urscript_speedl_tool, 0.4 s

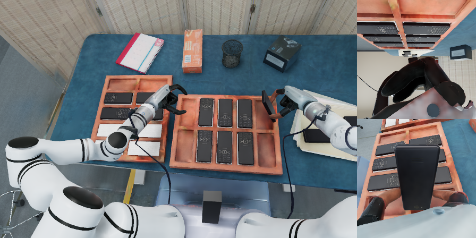R 245 763 395, -74 68 0, 15 16 97, 54, tips -6 85 130, -14 134 147, -18 83 83, -33 84 73, -48 86 62. L -67 730 427, 91 41 -5, 5 -1 100, 66, tips 12 82 131, 27 137 147, 33 80 94, 46 78 77, 62 74 66. Camera 889, -11 89 44, 99 12 0

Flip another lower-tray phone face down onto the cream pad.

speedl(in_tool([-0.120, 0.034, -0.075, -0.08, -0.59, -0.08]), a=5) # right
rq_move(174) # right
set_thumb([0.000, 0.000, 0.000]) # right
set_index([0.000, 0.000, 0.000]) # right
set_middle([0.000, 0.000, 0.000]) # right
set_ring([0.000, 0.000, 0.000]) # right
set_little([0.000, 0.000, 0.000]) # right
speedl(in_tool([0.092, 0.013, -0.081, -0.11, 0.54, 0.09]), a=5) # left
rq_move(68) # left
set_thumb([0.000, 0.000, 0.000]) # left
set_index([0.000, 0.000, 0.000]) # left
set_middle([0.000, 0.000, 0.000]) # left
set_ring([0.000, 0.000, 0.000]) # left
set_little([0.000, 0.000, 0.000]) # left
